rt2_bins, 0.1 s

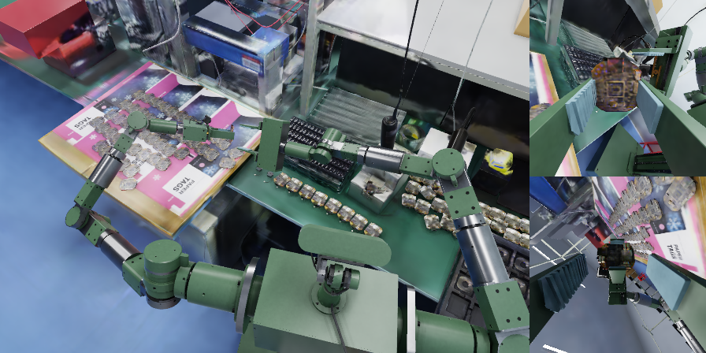R 508 318 235, 31 91 -27, -65 0 -76, 68. L 521 372 223, 30 -92 -26, -70 -40 60, 43. Camera -264 66 1119, 58 14 -80, 23 -97 0

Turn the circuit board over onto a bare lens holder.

0 128 128 129 127 126 129 55 128 128 128 128 128 128 165
